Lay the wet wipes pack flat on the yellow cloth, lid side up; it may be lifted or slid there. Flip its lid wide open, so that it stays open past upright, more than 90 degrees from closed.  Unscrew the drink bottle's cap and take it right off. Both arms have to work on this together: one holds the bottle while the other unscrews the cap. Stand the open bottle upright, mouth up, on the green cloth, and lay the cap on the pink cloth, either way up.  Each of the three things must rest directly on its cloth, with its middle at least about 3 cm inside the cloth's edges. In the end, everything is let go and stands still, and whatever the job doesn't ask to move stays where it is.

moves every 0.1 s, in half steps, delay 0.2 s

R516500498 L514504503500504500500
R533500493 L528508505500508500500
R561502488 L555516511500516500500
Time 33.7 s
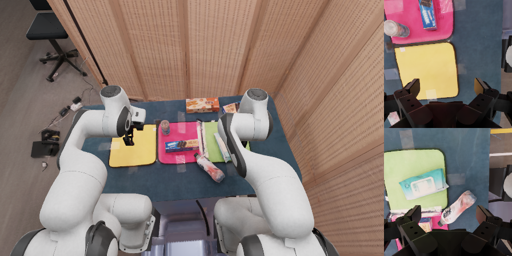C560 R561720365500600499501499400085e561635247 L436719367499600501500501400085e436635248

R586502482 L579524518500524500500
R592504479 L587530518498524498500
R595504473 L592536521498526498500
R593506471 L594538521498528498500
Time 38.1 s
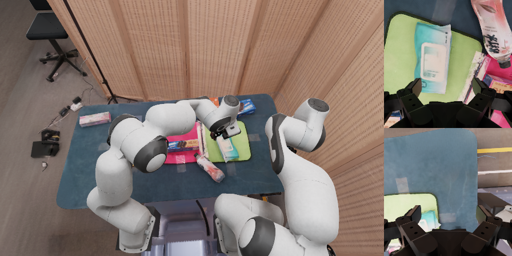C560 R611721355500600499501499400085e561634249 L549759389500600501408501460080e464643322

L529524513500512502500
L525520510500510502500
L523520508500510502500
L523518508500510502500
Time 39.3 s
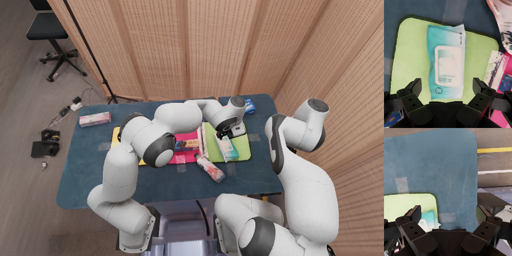C560 R610721355500600499501499400085e561634249 L557763391502600501405502468080e469649328

L500506500
L502504500
hold
hold
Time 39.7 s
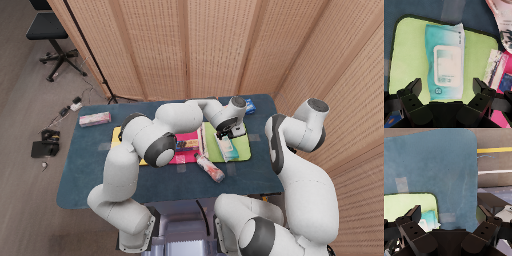C560 R610721355500600499501499400085e561634249 L557764391500600500405500469080e469650329

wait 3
L498520498
L498542498
L498568498
L500580498
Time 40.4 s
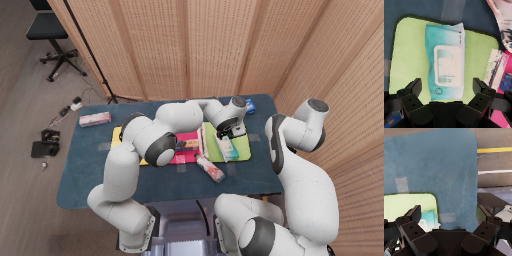C560 R610721355500600499501499400085e561634249 L557765391500600500405500470080e470651329

L504580500
L504562502
L504550504502496496500
L506538505504496496500
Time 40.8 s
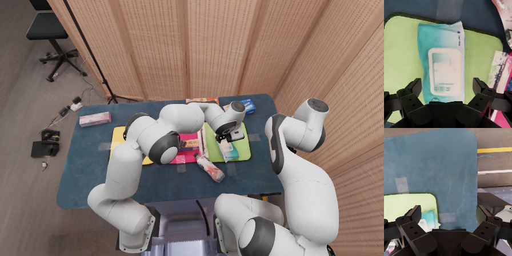C560 R610721355500600499501499400085e561634249 L557775390498600498404498471080e472654332

L505532507504496496500
L507528507504494496500
L507524507504494496500
L507522509504494496500
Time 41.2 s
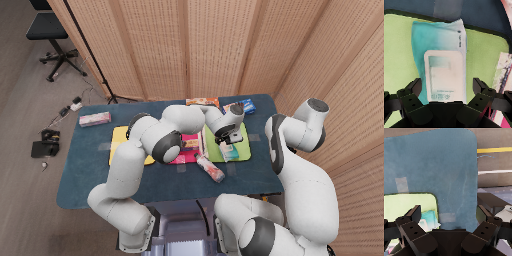C560 R610721355500600499501499400085e561634249 L557781390498600498404498472080e473657334

L507522509506494497500
L507522509506494497500
L507522509504494496500
L507516507505494494500
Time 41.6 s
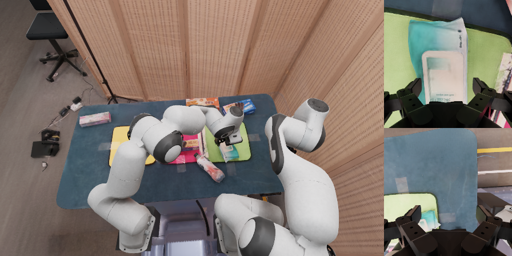C560 R610721355500600499501499400085e561634249 L556784390498600498404497472080e474658335

L507510509505494494500
L507506509505494494500
L505506509504494496500
L505506509504494496500
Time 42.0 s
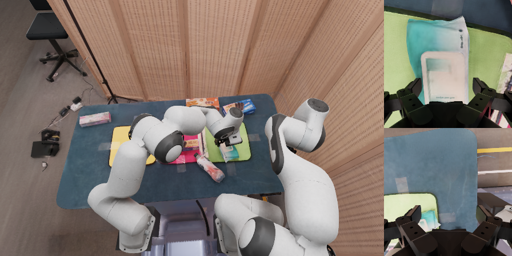C560 R610721355500600499501499400085e561634249 L557785390498600498404498472080e474659335

L505506509504494496500
L503506506504494496500
L502504502
L500504500
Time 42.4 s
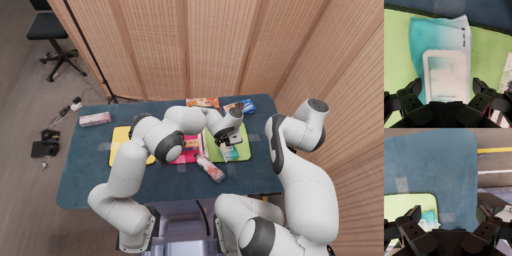C560 R610721355500600499501499400085e561634249 L557785391499600499404499471080e475659335

L498504498
L496504498
L496502496
L496502498
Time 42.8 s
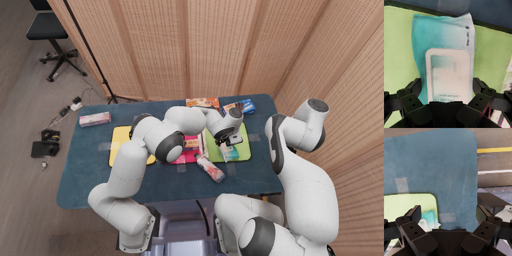C560 R610721355500600499501499400085e561634249 L558786391500600500405500470080e475660335

L496500498
L496500498
L496500498
L496500496
L496500498
L496500496
L496500496
L496500498
L496500498
L496500498
L496500498
L496500498500500502460
L496500498500500502460
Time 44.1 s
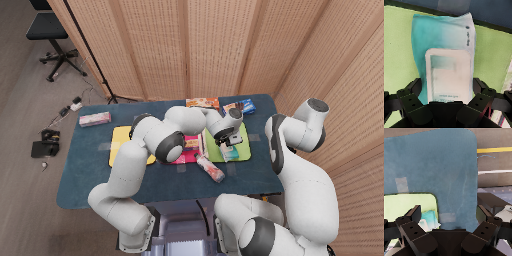C560 R610721355500600499501499400085e561634249 L558786391500600501405501470080e475659335

L496500496498500502460
L500502498498500500460
L502504498498500500460
L502504498498500500460
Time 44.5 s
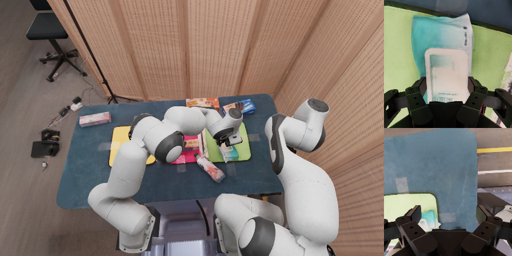C560 R610721355500600499501499400085e561634249 L557785391500600501405500470064e475659335

L502504498498500500460
L502504498
L502504498
L502504498
L502504498
L502504498
L502504498
L502504498
L502504498
L502504498
L502504498
L502504498
L502504498
L502498498
L502490498
L502474498
L500458498
L498434498
L496408498
L496380500
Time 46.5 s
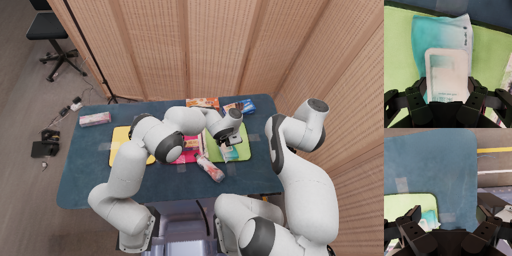C560 R610721355500600499501499400085e561634249 L557785391500600501405500470064e474658335

L496358500
L498376500
L496372498
L492372495
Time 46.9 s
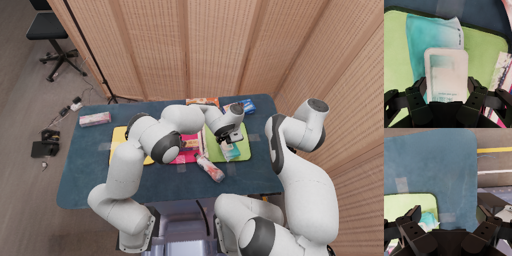C560 R610721355500600499501499400085e561634249 L556776391499600500405499469064e472655333

L494394495
L477396492
L461400488500506496490
L433416482498508496490
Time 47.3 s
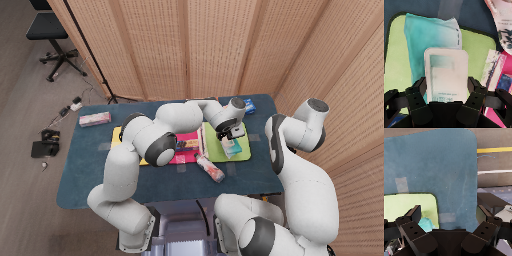C560 R610721355500600499501499400085e561634249 L555765391498600500405498468064e469650329

L414428478500510496490
L406440475500510496490
L402448472502510496490
L404452473503510494490
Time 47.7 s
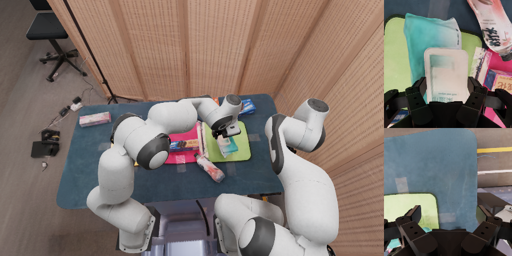C560 R610721355500600499501499400085e561634249 L549760390498600499405498470064e465645325

L408454473505510492490
L408454475505510490490
L408454477507510491490
L408454477507510491490
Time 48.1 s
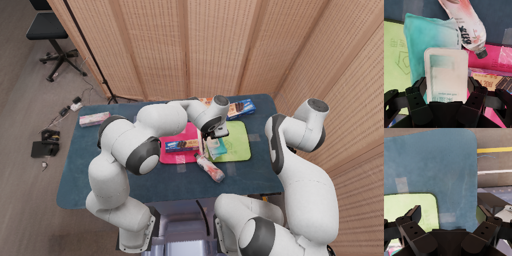C560 R610721355500600499501499400085e561634249 L532759386496600497404495473064e458638318

L408454479507510493490
L408454479509510493490
L407454483509510493490
L407454483509510491490
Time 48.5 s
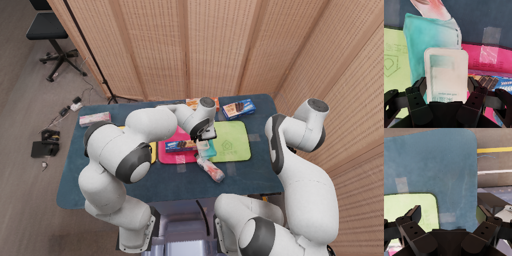C560 R610721355500600499501499400085e561634249 L517759382496600496403496477064e452633310

L407456485509510491490
L407456487509510491490
L407458487511510493490
L409458487511510493490
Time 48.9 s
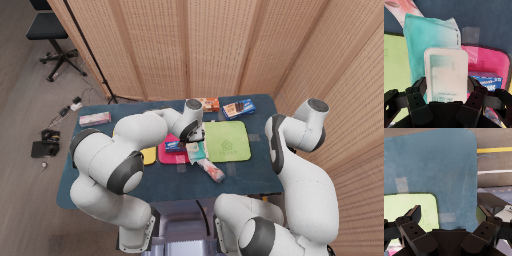C560 R610721355500600499501499400085e561634249 L503759379497600496402496480064e448630301

L411458487511510491490
L411458487511510491490
L411458489511510491490
L411460489511510493490
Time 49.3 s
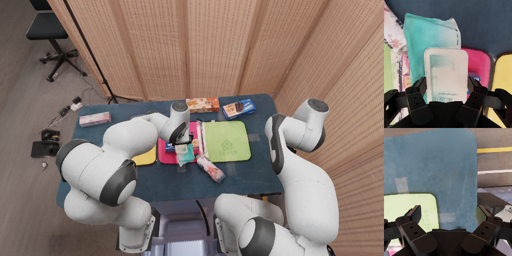C560 R610721355500600499501499400085e561634249 L488758376496600495401496484064e444628293

L410460491511510493490
L412460492511510491490
L412462492511510491490
L412462499511508491490
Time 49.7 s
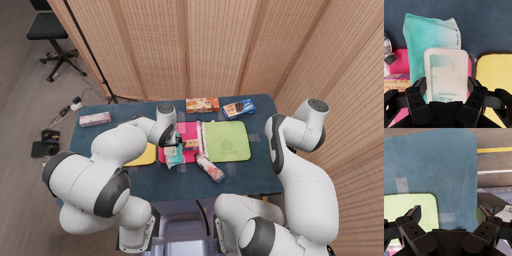C560 R610721355500600499501499400085e561634249 L473758372496600495401496487064e441627285

L409462505511508493490
L412462512511508493490
L411464524513508495490
L410464534512506497490
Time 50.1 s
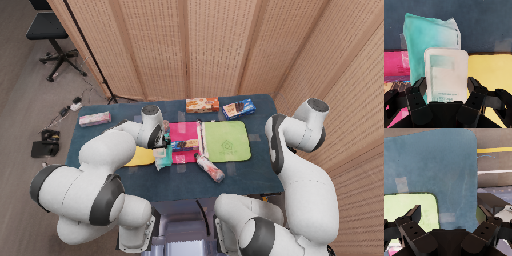C560 R610721355500600499501499400085e561634249 L459758370498600495401498489064e438627279

L408466541512506497490
R492504501500502500500 L407466547512506497490
R482508500500504498500 L405468551510506499490
R474510501498506498500 L406468555510506499490
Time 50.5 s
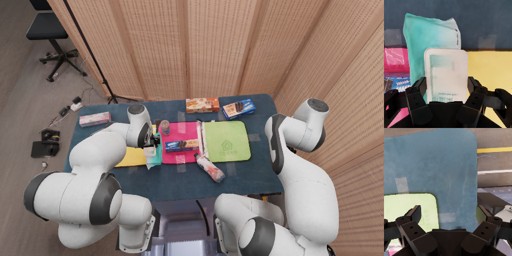C560 R610721355500600499501499400085e561634249 L446757371499600496401499489064e436627277

R456520500498512496500 L406470561510506499490
R440526500499516494500 L405470565508506499490
R428530499499518492500 L403474567508506501490
R416534500501522490500 L407482565508506501490
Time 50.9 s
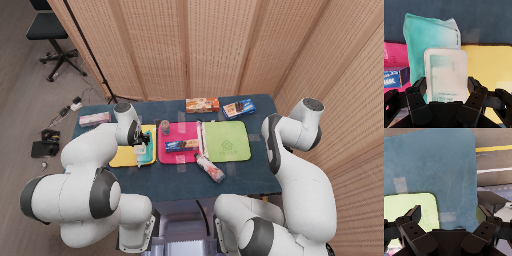C560 R607722355501600497497497400085e560634249 L432756374500600497401500489064e435627278

R407536501503524490500 L413490564508506501490
R403538505505526492500 L420494561506506503490
R401540504507526493500 L438510554506506503490
R403540505507526493500 L453524550506506505490
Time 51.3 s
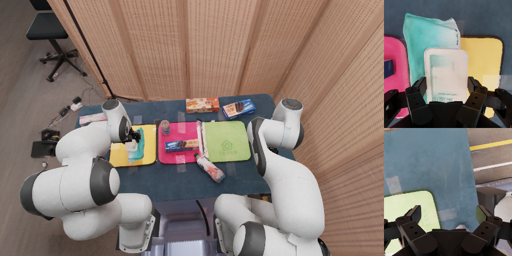C560 R596727355507599492487493401085e558635248 L420757378501600497401500489064e433627284

R403540505505526492500 L463534547506506505490
R403542505505528492500 L470542543506506505490
R403542505505528492500 L470544543508506505490
R405544507505528492500 L470544543508506505490
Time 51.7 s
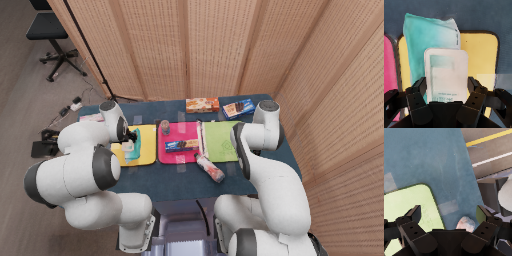C560 R582732355511599490474493404085e556635248 L414764380500600497401499489064e432628292

R407546507503526492500 L470542541507506507490
R407548509503526492500 L472538539507506509490
R407550509501526494500 L472534539507506511490
R407556511501528494500 L476522540506504517490
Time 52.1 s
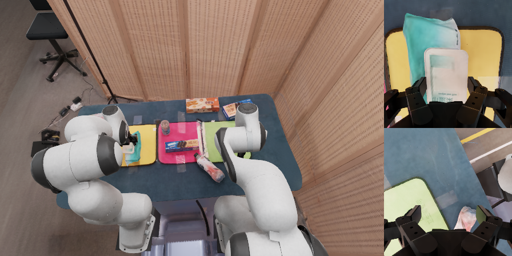C560 R568737355516598488461495408085e554635249 L412773381498600497401498490064e431629301

R407560511501526494500 L480510540506500521490
R408562511500526496500 L486502541506500525490
R410564513498526496500 L490496541505498527490
R410566515498526498500 L492494541505500529490
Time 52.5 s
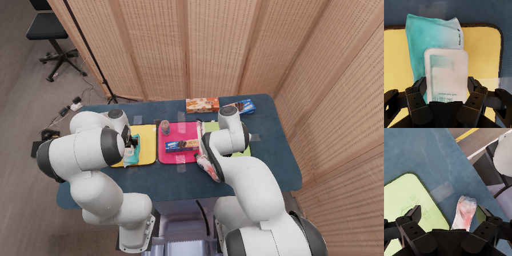C560 R555743354520597486450498413085e553633254 L410780381490599496401490493064e431631308

R412566516498524498500 L494494540505498529490
R432552516498518500500 L492490537506498523490
R438548514498516502500 L490488537504498522490
R444544515498516502500 L489486535502498522490
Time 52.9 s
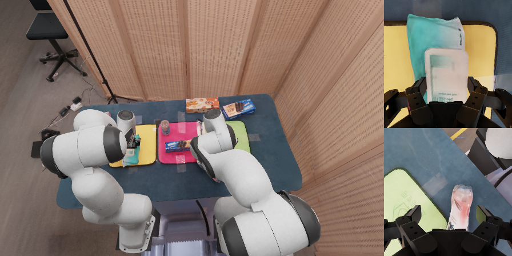C560 R544751354523596483441500419085e551630263 L411782381478597496403478493064e432632311

R446540515500514502500 L487484535502498522490
R448538513500512504500 L487484535502498520490
R457534512500512504500 L487484533502500518490
R465528513500510504500 L487484533502500516490
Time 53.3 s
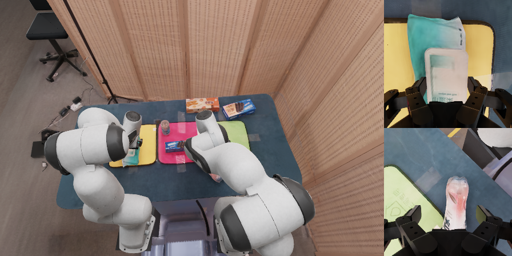C560 R538756354524595480436501423085e551629271 L411783382470595496405469493064e433633313

R469524513500508504500 L487486533503500514490
R471522513500508504500 L487488533503498514490
R473522513502506504500 L489490533503498512490
R475524512502506502500 L489492531503498514490
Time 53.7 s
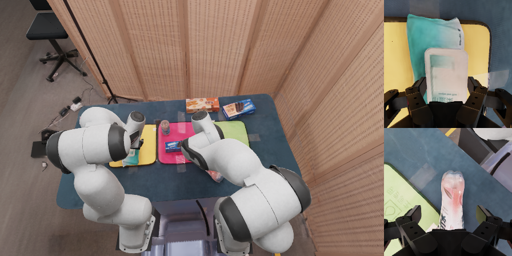C560 R534759355524595479433500426085e550628276 L411782382464593496407464494064e434633314

R477522512502506502500 L489492531503500512490
R483518512 L487492531503500510490
R489514513 L487492531503500508490
R492512515 L487492531503500506490
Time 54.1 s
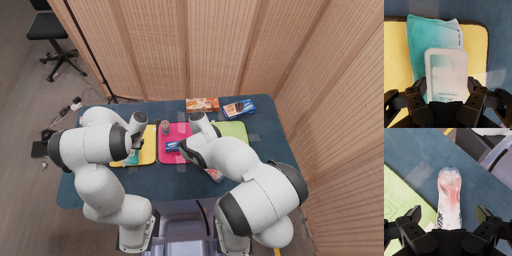C560 R531761354524595478431500428085e550628279 L411782382461592496408461493064e434633314

R495510514 L487492531503500506490
R497508512 L489494529
R499506508 L494494524
R500504504 L499494514
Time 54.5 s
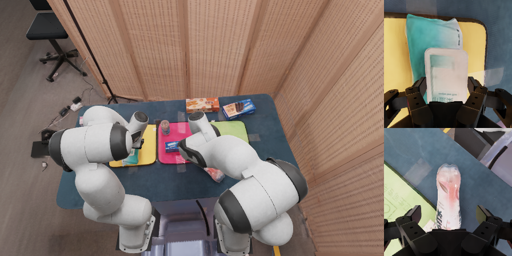C560 R530762355523595478430500428085e550628281 L410782383459591496409459493064e435634315

L501494506
L504494500
L502494496
L502496496
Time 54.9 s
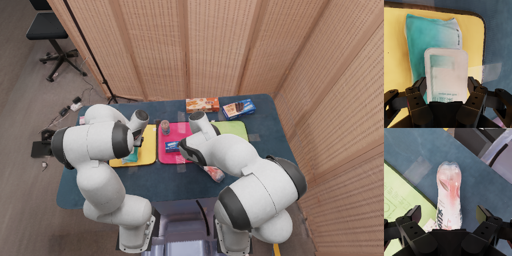C560 R530762356522595478430500429085e550628282 L409782386458590497410457493064e435634317

L502496496
L502496496
L502496496
L502496496
L502496496
L502496496
L502496496
L502496496
L502496496
L502496496
L502498496
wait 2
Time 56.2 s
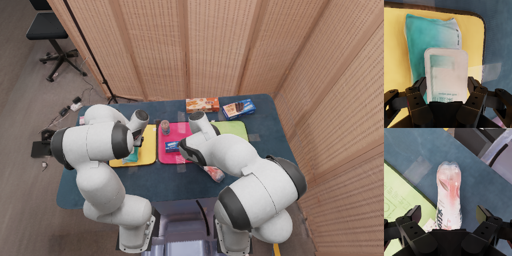C560 R530762356522595478430500428085e550628282 L410782386458591497410458492064e435634316

hold
hold
L500500500498500500521
L500500500498500500521
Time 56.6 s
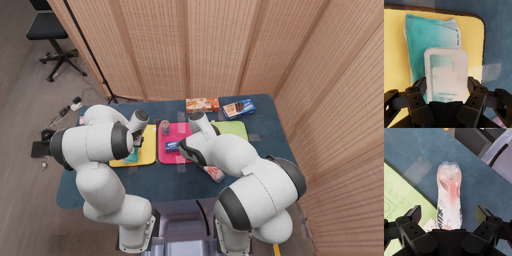C560 R530762356522595478430500428085e550628282 L410781386458591497410458492064e435634316

L500500500498500500521
L500502500498500500515
L502490498499500492506
L506478497498500482500
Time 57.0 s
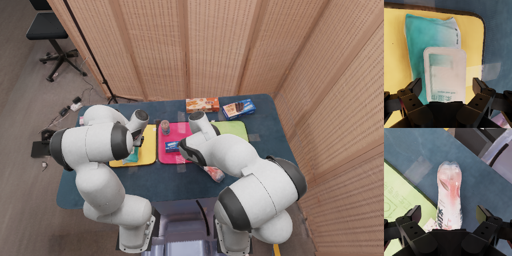C560 R530762356522595479430500428085e550628282 L410781386458591498410458492082e435634315

L502474496499500470500
L496472496502502460500
L487480493504502454500
L483488492507502452500
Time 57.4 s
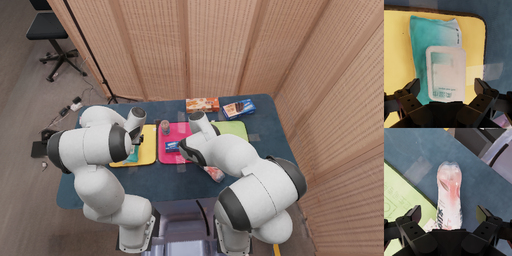C560 R530762356522595478430500428085e550628282 L411778387465594496407465492085e434633313

L484504494509502453500
L488518497509502453500
L490534501508504455500
L490544503508504455500
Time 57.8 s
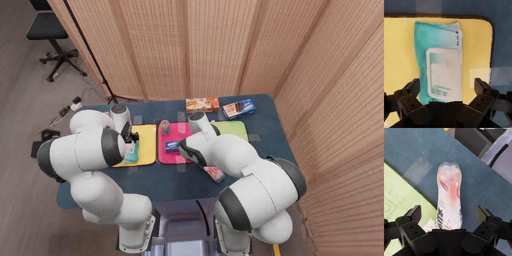C560 R530762356522595478430500428085e550628282 L409776385488599497401488490085e431631308

L501546508507504465500
L515546511505502472500
L529528517504502484500
L538512522503502488500
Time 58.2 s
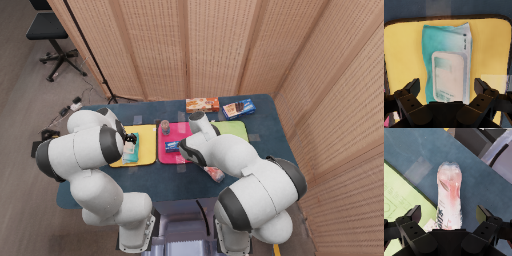C560 R530762356522595478430500428085e550628282 L410779384511599501401511491085e430632309

L540490522503500494500
L542476520
L553468517
L561462514
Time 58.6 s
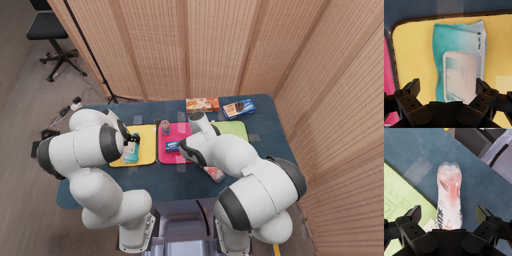C560 R530762356522595478430500428085e550628282 L416779385516599501402516493085e430632310

L575472511
L584484508
L584498504
L582506502
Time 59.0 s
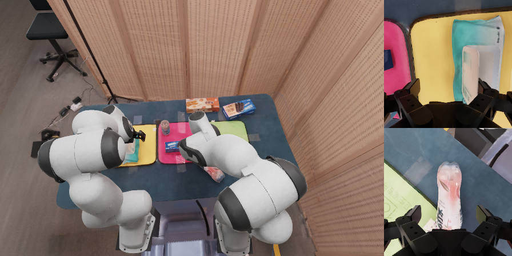C560 R530762356522595478430500428085e550628282 L425775388517599502402517494085e432631307

L554484501500496504500
L528458503499494508500
L500412502500494516500
L484372498500494524500
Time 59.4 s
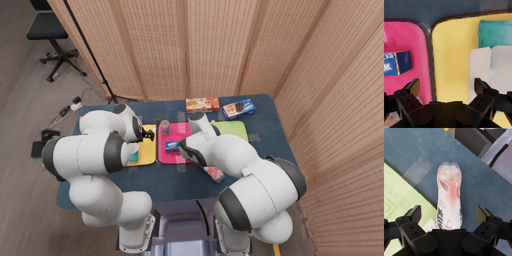C560 R530762356522595478430500428085e550628282 L437773388517599501402517494085e435630304

L482358498499496526500
L482360500499496526500
L486406499500496518500e527496426
L488450501501494512500e522500464
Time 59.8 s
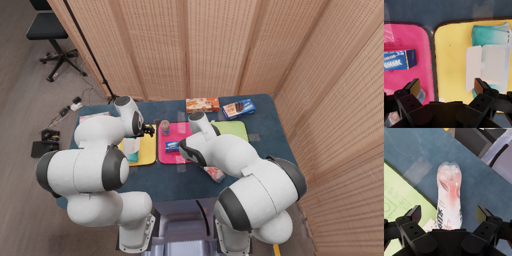C560 R530762356522595478430500428085e550628282 L437758388507600500400507494085e438628293

L486488501499494506500
L486506503498496504500
L488510503
L490510503
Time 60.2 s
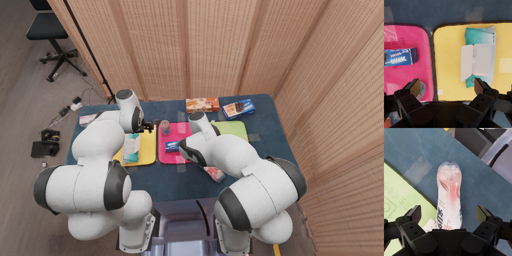C560 R530762356522595478430500428085e550628282 L437748388501600501400501493085e441627283

L494510503
L495508506
L499506506
L501502508
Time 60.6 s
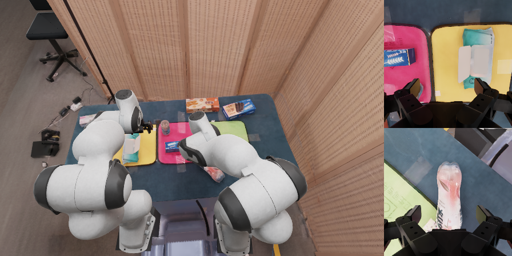C560 R530762356522595478430500428085e550628282 L435748387500600500400500492085e441627283

L501498508
L501496510
L501496508
L499498506
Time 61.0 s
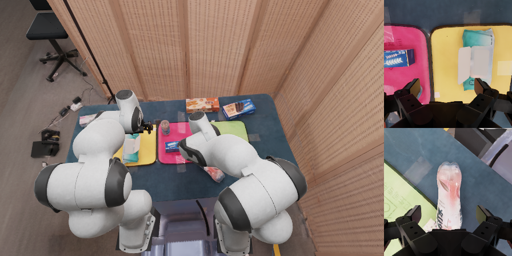C560 R530762356522595478430500428085e550628282 L435749387500600500400500492085e441627285

hold
hold
hold
hold
